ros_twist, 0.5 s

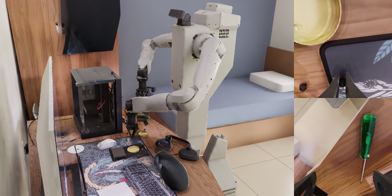R 294 -241 122, 0 0 -100, 65 76 0, 79. L 486 93 14, 0 0 -100, 16 99 0, 9. Camera 976 1695 883, -33 -88 -34, -94 35 0

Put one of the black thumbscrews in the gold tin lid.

right_twist: {linear: {x: 0.000, y: 0.000, z: 0.000}, angular: {x: 0.00, y: 0.00, z: 0.00}}
right_gripper: {position: 0.080}
left_twist: {linear: {x: 0.024, y: 0.093, z: 0.103}, angular: {x: 0.00, y: 0.02, z: 0.05}}
left_gripper: {position: 0.000}
